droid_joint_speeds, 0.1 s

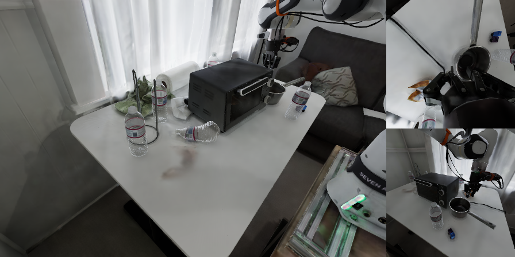R joints -34 51 -7 -66 4 109 -99, 555 -461 130, -16 6 -99, -84 51 16, 46. Camera 135 572 530, 52 -57 -63, -69 -72 7

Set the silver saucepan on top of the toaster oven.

[-0.01, 0.04, 0.00, 0.08, 0.01, -0.07, -0.02, 0.49]
